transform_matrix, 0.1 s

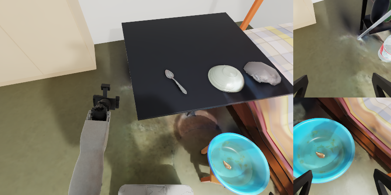R 118 -502 672, 64 -46 -61, -47 -87 16, 89. L 605 280 693, 80 5 -60, -3 -99 -12, 89. Base. Camera 159 62 1398, 54 0 -84, 0 -100 0
right matrix: 0.604 -0.468 0.645 0.118 -0.187 -0.870 -0.456 -0.502 0.774 0.155 -0.613 0.672; gripper: 0.089
left matrix: 0.604 -0.026 0.797 0.605 -0.113 -0.992 0.053 0.280 0.789 -0.122 -0.602 0.693; gripper: 0.089
base: 0.000 0.000 0.000

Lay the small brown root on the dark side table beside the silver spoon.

right matrix: 0.604 -0.468 0.645 0.118 -0.186 -0.870 -0.456 -0.502 0.775 0.156 -0.613 0.668
left matrix: 0.604 -0.026 0.797 0.605 -0.113 -0.992 0.053 0.280 0.789 -0.122 -0.602 0.690
